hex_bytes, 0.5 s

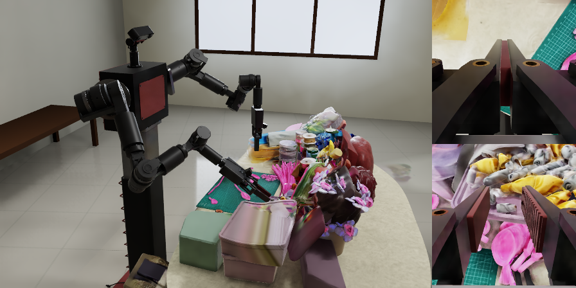R 204 782 1525, 80 58 -17, -21 1 -98, 30. L 213 779 2073, 1 100 -1, 17 -1 -99, 0. Camera 888, 0 34 94, 100 0 0

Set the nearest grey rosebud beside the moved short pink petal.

8057FD8048017FD805A18800800800800800800FFF
